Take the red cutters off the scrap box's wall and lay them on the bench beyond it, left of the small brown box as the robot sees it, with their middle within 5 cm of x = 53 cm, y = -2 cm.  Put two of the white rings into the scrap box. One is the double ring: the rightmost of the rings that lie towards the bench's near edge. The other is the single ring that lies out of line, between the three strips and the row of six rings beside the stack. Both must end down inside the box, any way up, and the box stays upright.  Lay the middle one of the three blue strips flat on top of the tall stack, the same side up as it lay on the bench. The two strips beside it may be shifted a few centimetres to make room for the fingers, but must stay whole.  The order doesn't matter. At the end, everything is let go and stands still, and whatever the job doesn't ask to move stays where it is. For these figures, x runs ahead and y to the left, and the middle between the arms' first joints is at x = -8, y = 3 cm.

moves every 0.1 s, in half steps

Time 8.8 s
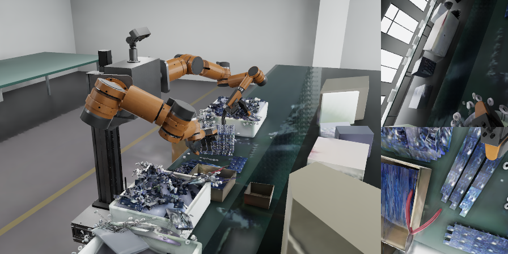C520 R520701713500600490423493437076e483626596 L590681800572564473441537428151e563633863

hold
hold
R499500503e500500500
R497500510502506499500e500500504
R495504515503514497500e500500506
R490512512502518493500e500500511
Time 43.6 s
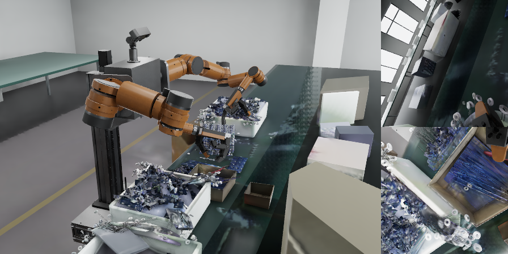C520 R531683651486598489410492543039e484613577 L590681800572564473441537428151e563633863

R521520518512524498500e503538544
R528536530521544494500e499566577
R520544537527552492500e491580595
R505538532524546491500e481572588
R496526518515530494500e484546559
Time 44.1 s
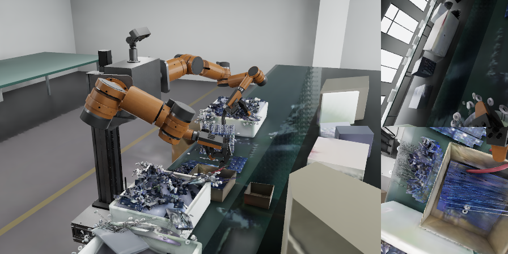C520 R537691658493599513432485572039e482628594 L590681800572564473441537428151e563633863

R495512508506512498500e492518524
R497502503
hold
hold
hold
R503510501503498503500e500500489
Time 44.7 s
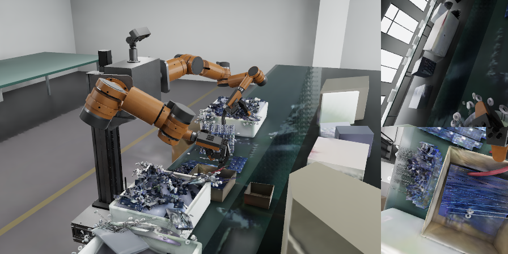C520 R536693659493599516434484573039e481630596 L590681800572564473441537428151e563633863

R507534502514494508500e500500470
R508558497523490511500e496502450
R501570491527490516500e493502441
R496564489525494516500e493502447
R494542489515498512500e494502466
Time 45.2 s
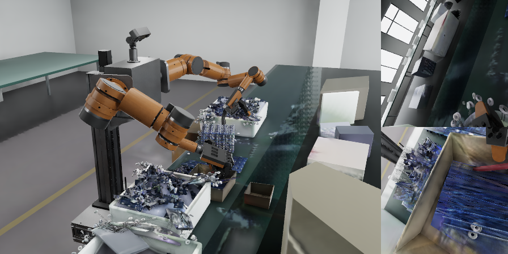C520 R537707659481591536432461562039e480630585 L590681800572564473441537428151e563633863

R497516492504500505500e497502486
hold
hold
hold
hold
R502504499500500500495
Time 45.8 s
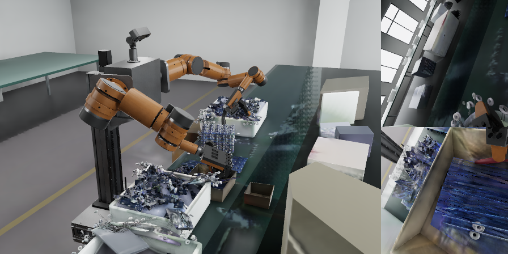C520 R536708658479591536432460562036e480630583 L590681800572564473441537428151e563633863

R502506499500500500495
R502506499
R502506499
R502504499498500501500
R502504499
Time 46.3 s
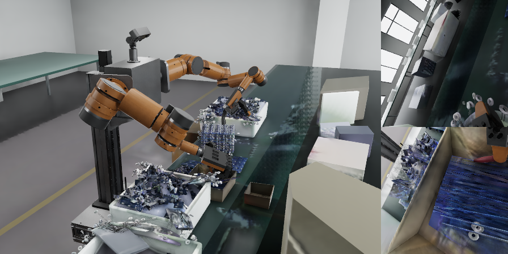C520 R537710658479591536432460562033e480631584 L590681800572564473441537428151e563633863

R502504499
R501506497
R501504497
R500502496498500501500
R500500500500500500500
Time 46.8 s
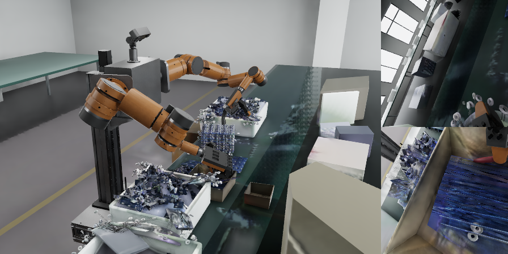C520 R537710658479591536432460562033e480631584 L590681800572564473441537428151e563633863

hold
R496492500
R493482498
R493486509
R495494508
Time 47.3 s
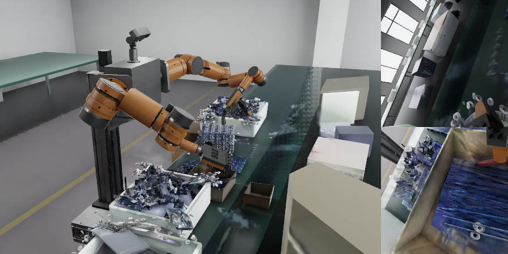C520 R536708659479591536432460562033e480630584 L590681800572564473441537428151e563633863

R499498503
R500500500
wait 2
R500502500
R500504500
R500504500
R500504500
